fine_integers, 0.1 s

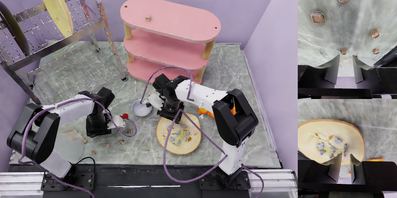R 254 -134 54, 2 1 -100, 95 -32 2, 24. L 207 232 29, -3 2 -100, -99 -11 3, 38. Camera -174 7 947, 51 -2 -86, -1 -100 1
25441,-13448,5399,25479,18269,331,2360,20658,23221,2935,23333,-20928,-524,3770

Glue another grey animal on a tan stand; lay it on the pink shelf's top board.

24999,-13841,2812,25164,18741,-71,2330,21214,22777,1842,23287,-21052,-118,3764
